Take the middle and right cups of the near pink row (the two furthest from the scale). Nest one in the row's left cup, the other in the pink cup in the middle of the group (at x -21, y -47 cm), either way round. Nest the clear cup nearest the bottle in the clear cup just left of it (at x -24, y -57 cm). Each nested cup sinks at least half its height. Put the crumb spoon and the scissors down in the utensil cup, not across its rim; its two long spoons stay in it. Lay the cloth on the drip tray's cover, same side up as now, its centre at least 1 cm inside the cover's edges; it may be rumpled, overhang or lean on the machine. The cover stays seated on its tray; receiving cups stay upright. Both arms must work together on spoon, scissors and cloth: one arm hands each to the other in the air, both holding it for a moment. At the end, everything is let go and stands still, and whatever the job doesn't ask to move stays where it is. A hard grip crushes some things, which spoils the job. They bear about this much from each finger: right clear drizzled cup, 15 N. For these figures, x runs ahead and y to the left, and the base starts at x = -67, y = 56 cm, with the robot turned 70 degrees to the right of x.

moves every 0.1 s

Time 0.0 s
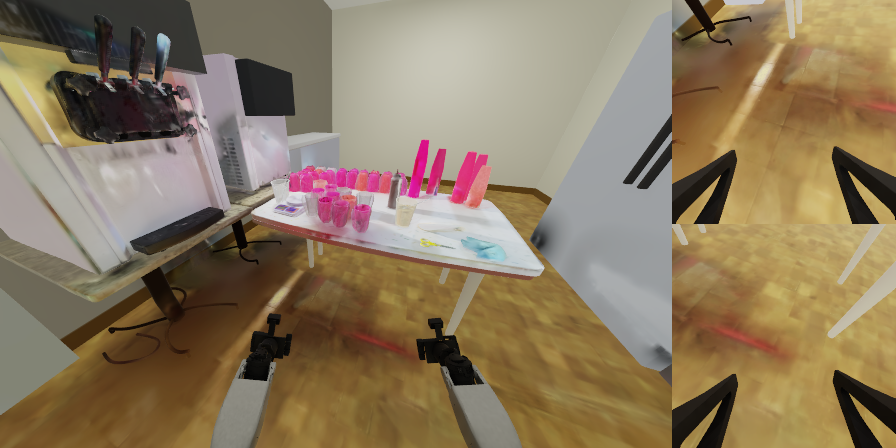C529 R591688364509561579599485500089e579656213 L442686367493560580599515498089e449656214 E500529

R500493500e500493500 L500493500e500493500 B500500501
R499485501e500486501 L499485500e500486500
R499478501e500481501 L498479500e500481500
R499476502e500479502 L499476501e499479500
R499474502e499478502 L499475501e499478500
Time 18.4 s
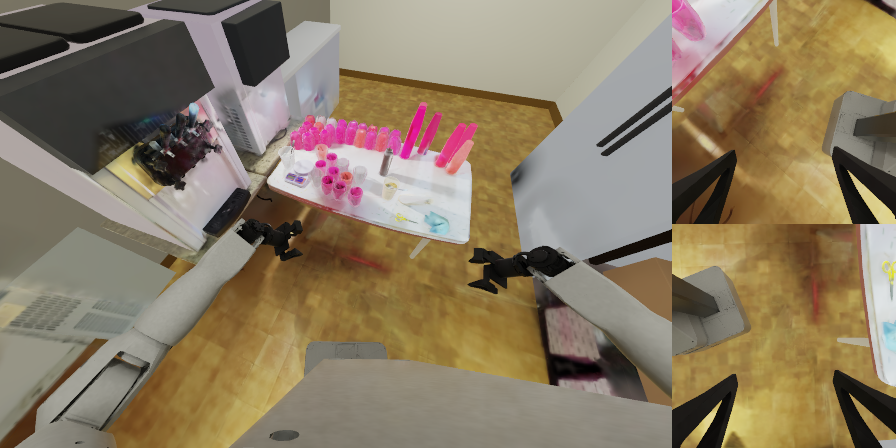C558 R620674311461591516538500592089e661595200 L462678340555582518531500405089e391622231 E500558

B520503496
B520503496
B519503497
B519504497
B519504496
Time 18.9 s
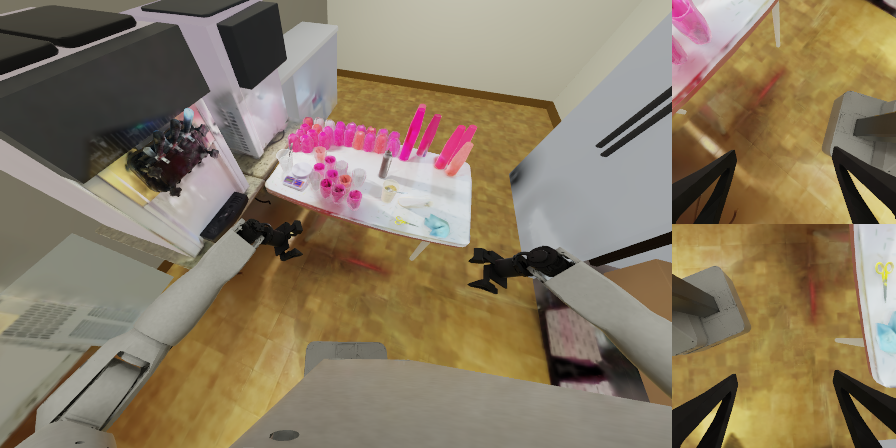C558 R622678304461591516538500592089e662598193 L464681334555582518531500405089e393625224 E500558

B519504496
B520504496
B520504496
B520504497
B520504497
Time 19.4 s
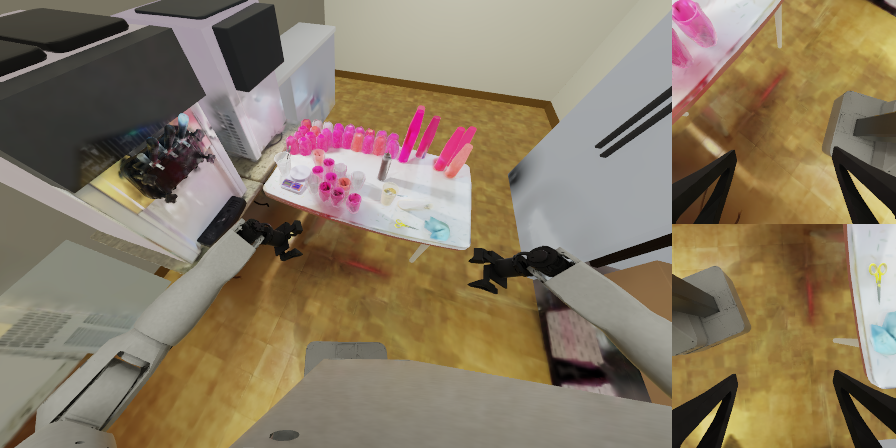C558 R620676303462591516539500592089e660596191 L463680334555582518530500405089e391623225 E500558

B520504496
B520504496
B519504496
B519504496
B519503496
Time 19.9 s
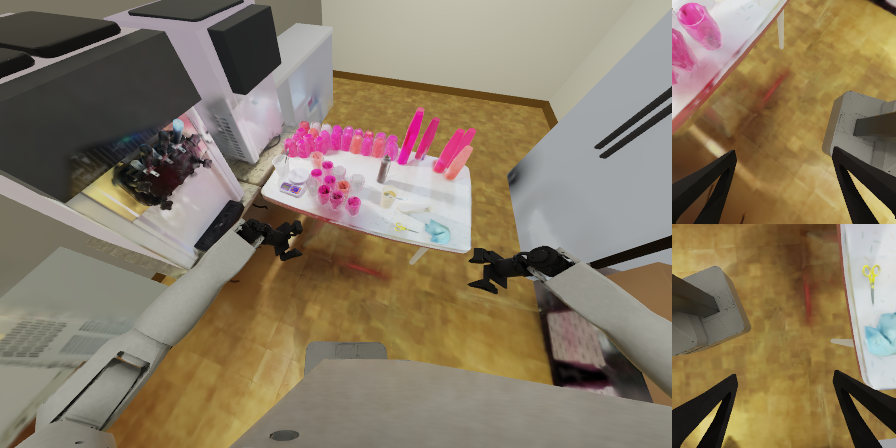C558 R618674308461591515538500593089e659594197 L461678337555582518531500405089e390622227 E500558

B519503497
B520503497
B520504497
B520504496
B520504496
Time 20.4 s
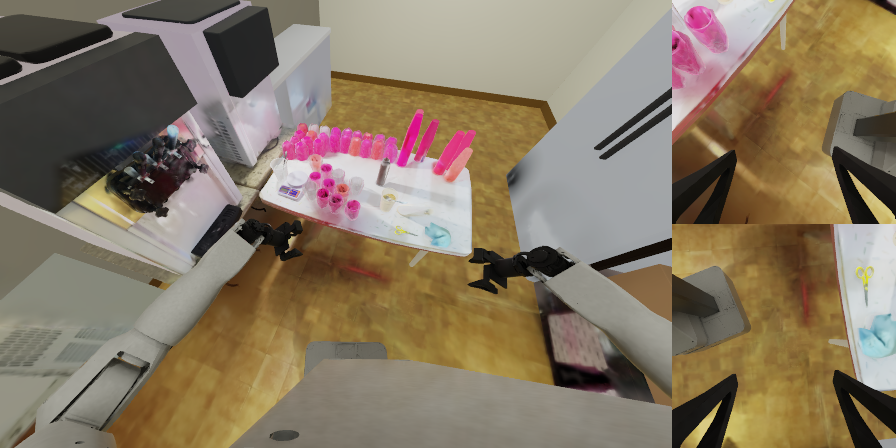C558 R621678306461591516538500592089e661598195 L463682337555582518531500405089e392626227 E500558

B520504496
B519504496
B519504496
B519504497
B520504496
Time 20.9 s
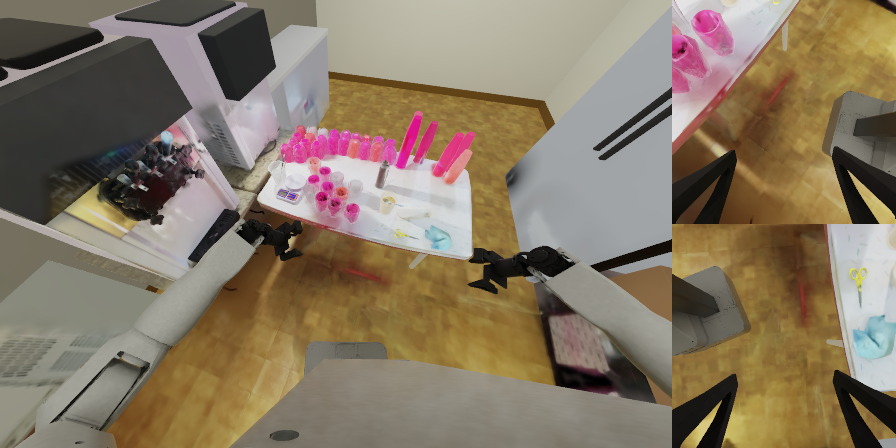C558 R626677306461591515538500593089e667597195 L468680336555582518531500405089e398624226 E500558

B520504496
B520504496
B520504496
B519503497
B519503497
